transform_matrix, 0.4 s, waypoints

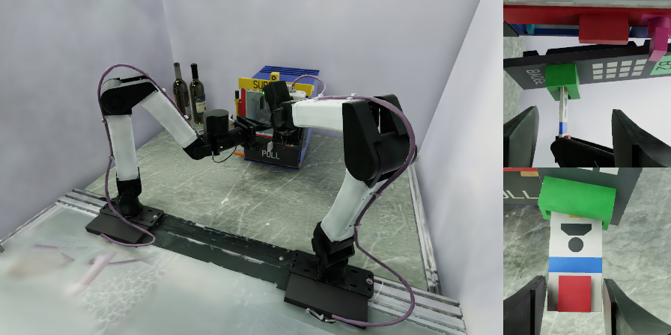R 315 -110 193, 84 2 -54, 2 -100 1, 33. L 335 -30 197, 87 -49 -5, 3 -5 100, 45. Camera -447 -266 627, 77 29 -58, 35 -94 0
right matrix: 0.542 0.025 0.840 0.315 0.020 -1.000 0.016 -0.110 0.840 0.008 -0.542 0.193; gripper: 0.033
left matrix: 0.492 0.029 0.870 0.335 0.870 -0.045 -0.491 -0.030 0.025 0.999 -0.048 0.197; gripper: 0.045

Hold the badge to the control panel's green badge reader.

right matrix: 0.543 0.025 0.839 0.315 0.021 -1.000 0.017 -0.110 0.840 0.008 -0.543 0.193; gripper: 0.000
left matrix: 0.488 0.103 0.867 0.341 0.872 -0.023 -0.488 -0.058 -0.031 0.994 -0.101 0.186
